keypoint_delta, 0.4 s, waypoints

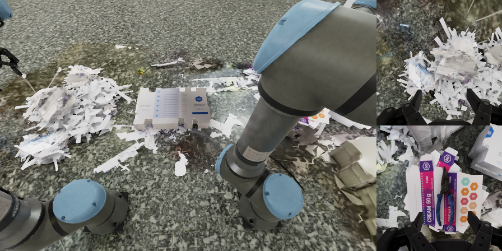R 519 516 570, 0 100 0, 94 0 -34, 88. L -685 464 522, 0 100 0, 32 0 95, 88. Camera 744, 0 82 57, 100 0 0

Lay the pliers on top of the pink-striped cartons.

R491473497505499498496499501 L500500500500500500500500500
